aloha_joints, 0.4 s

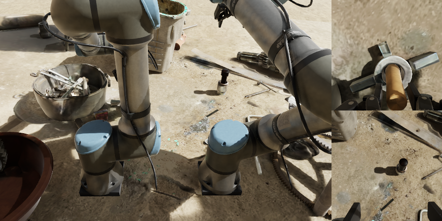R joints -72 -55 -111 -77 83 16, 380 -268 435, 49 0 -87, 0 -100 -1, 88. L joints -80 -91 -124 -55 92 35, 443 159 107, 0 0 -100, -42 -91 0, 38. Camera -561 1 764, 79 -2 -62, -1 -100 1
[-1.393, -1.593, -2.166, -0.962, 1.598, 0.610, 0.43, -1.264, -0.951, -1.935, -1.349, 1.443, 0.274, 1.00]

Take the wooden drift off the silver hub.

[-1.393, -1.593, -2.166, -0.962, 1.598, 0.610, 0.05, -1.264, -0.951, -1.935, -1.349, 1.443, 0.274, 1.00]
